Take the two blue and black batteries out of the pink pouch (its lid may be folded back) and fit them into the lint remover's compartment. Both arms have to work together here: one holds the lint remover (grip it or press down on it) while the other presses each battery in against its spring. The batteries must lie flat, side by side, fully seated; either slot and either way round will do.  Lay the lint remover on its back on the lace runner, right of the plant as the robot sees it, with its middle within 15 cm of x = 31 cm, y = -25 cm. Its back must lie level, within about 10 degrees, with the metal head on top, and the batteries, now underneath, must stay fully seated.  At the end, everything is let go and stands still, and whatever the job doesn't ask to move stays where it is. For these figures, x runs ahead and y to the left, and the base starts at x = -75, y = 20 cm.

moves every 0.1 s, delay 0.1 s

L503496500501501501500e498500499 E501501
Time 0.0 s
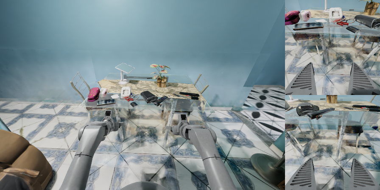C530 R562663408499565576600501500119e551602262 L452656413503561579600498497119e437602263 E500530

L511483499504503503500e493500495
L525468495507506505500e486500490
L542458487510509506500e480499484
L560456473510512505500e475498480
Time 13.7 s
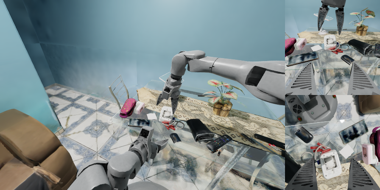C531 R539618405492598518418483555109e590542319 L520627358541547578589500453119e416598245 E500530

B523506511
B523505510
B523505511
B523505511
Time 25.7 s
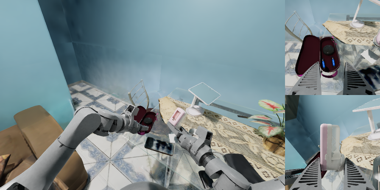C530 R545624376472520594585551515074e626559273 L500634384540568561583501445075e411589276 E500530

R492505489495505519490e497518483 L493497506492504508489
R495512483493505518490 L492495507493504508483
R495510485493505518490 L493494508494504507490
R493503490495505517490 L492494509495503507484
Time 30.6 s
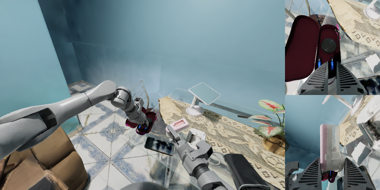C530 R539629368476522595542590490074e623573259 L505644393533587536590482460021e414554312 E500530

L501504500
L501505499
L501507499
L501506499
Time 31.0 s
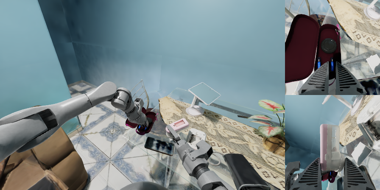C530 R539629368476521595542590490074e623573259 L505646393534587536590482460018e414555312 E500530

L501506499
L501506499
L501507499
L501505499
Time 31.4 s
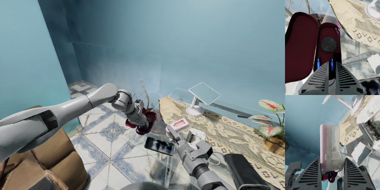C530 R539629368476521595542590490074e623573259 L505648393534587536590482460018e415555312 E500530

L501505499
L501506500
L501508499
L501506499
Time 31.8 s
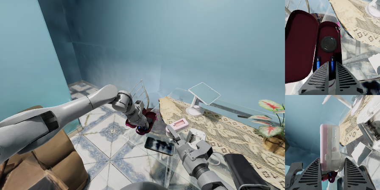C530 R539629368476521595542590490074e623573259 L506649393534587536590482460018e415556312 E500530

L501503499500501500488
L501501499500501500488
L500501500500500500495
L499501500500500501495
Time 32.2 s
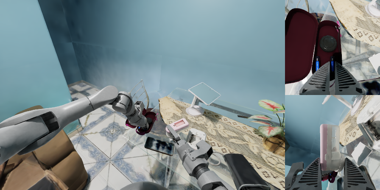C530 R539629368476521595542590490074e623573259 L506650393534587536590482460012e415556312 E500530

L500501500500501501495
hold
hold
L499501499
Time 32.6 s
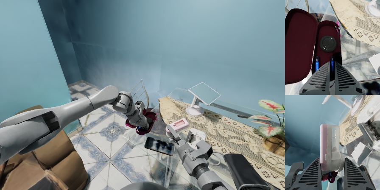C530 R539629368476521595542590490074e623573259 L506650393534587536590482460012e416556312 E500530

L499501499
L499501499
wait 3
L499485500
L498470502
L504456500501504500490
L509453495502509501490
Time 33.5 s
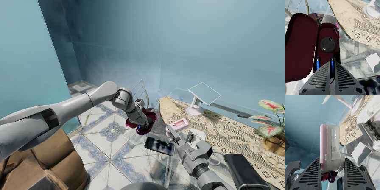C530 R539629368476521595542590490074e623573259 L506644392534588535589482459012e415553313 E500530

L516455488502515503490
L520458484503518504490
L524461480502520503490e507461513
L525462478502520503490e509456513
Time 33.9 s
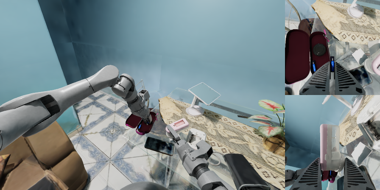C530 R539629368476521595542590490074e623573259 L512629386536589529579487441012e417544317 E500530

L523458484503519503490
L525461481503519503490
L524469479503520504490
L525473478503520503490e517465507
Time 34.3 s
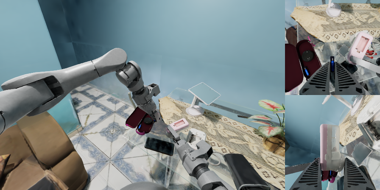C530 R539629368476521595542590490074e623573259 L521616377539590521561492421012e421530321 E500530

L525479479502518502490e516464506
L522479488504515501490
L520484490503512501490
L512492491501507501490
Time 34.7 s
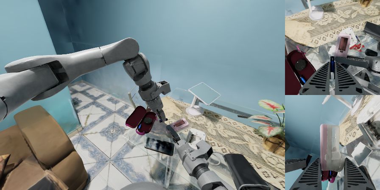C530 R539629368476521595542590490074e623573259 L529610370539591514541496409012e427520323 E500530

L509494492501506501490e508476500
L509496493501506501490e508472499
L513486498503506499490
L511489498502505499490
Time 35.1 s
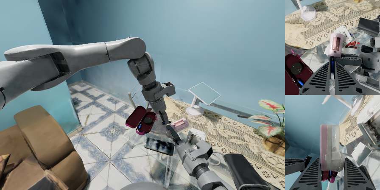C530 R539629368476521595542590490074e623573259 L532610366538592511533498406012e431513323 E500530

L509494496501504500490
L509496496501504500490e508478497
L508496497501504500490e508474496
L510488500502503498490
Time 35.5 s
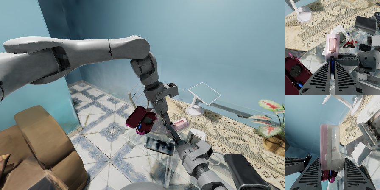C530 R539629368476521595542590490074e623573259 L533610364537592510528499404012e433509323 E500530

L510490497501503499490
L507496496e507484497
L504497499e505486497
L506492502
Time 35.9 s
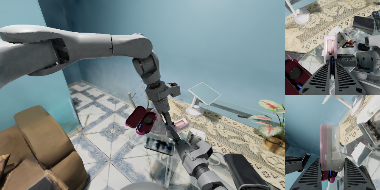C530 R539629368476521595542590490074e623573259 L535609363537593509525500403012e435503322 E500530

L505495499
L505496498
L505496499
L504497499
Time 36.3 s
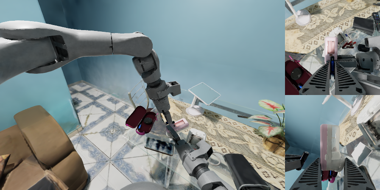C530 R539629368476521595542590490074e623573259 L535608364537592510525500403012e436502322 E500530

L502498499
hold
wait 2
L512502502500501499490
L523505505
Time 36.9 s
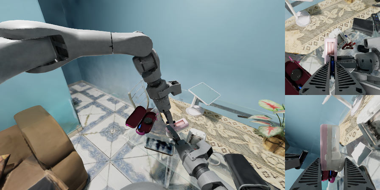C530 R539629368476521595542590490074e623573259 L537607363538592509524500403012e437502322 E500530

L526509507501502500490
L524511505
L517513503e520499501
L511514502500501500490e514500500
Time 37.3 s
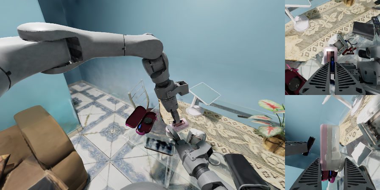C530 R539629368476521595542590490074e623573259 L546609366539592509523500403012e445503323 E500530

L507509502
L505508502
L504508501
L503507501
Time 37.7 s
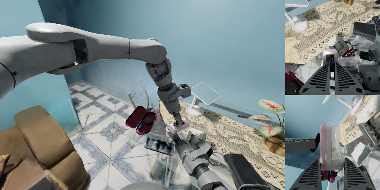C530 R539629368476522595542590490074e623573259 L549612367540591509522500402012e449503323 E500530

L501505501500500500514
L499504500500500500510
L499504500500500500508
L498504501
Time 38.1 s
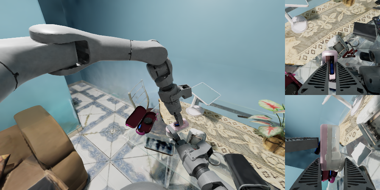C530 R539629368476522595542590490074e623573259 L551613366540591509522500402020e450503323 E500530

L498503501e502497499
L498502501e502497499
L498493500501500498500
L495489499501500495500
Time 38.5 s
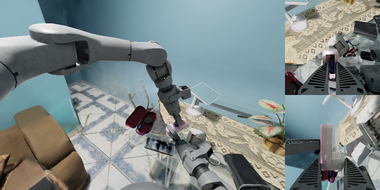C530 R539629368476522595542590490074e623573259 L550614367540591509521500402020e448504323 E500530

L490492499502499488500
L488497499504499482500
L485502499504499480500
L486502498503499481500
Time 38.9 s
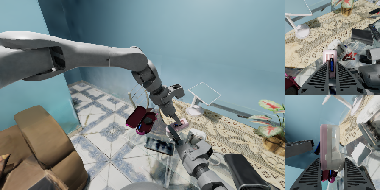C530 R539629368476522595542590490074e623573259 L548610366556582514521502402020e431508322 E500530

L489503498501499489500
L491504496500500490500
L493502497501500489500
L491504496501499489500
